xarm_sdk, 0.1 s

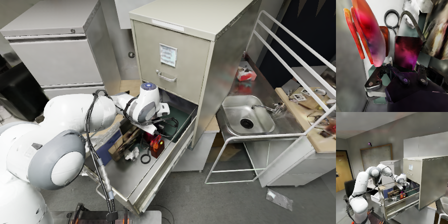R 556 -257 205, -1 -1 -100, 55 83 -2, 70. Camera 8 -340 1006, 66 1 -75, 0 -100 0
arm.set_servo_cartesian([556.1, -257.1, 205.2, -179.1, -0.1, 146.6])
arm.set_gripper_position(683)

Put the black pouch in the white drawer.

arm.set_servo_cartesian([556.7, -254.4, 194.7, -179.8, -0.1, 146.9])
arm.set_gripper_position(682)
